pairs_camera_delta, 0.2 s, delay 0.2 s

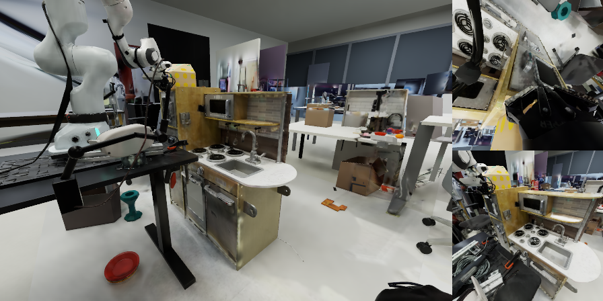R -404 -386 1264, 13 73 67, -95 -9 29, 0. Camera 404, 0 -96 -29

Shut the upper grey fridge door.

position x=+6 y=-4 z=+4 rotation rx=+1.5 ry=+1.5 rz=-0.3 grip=-1
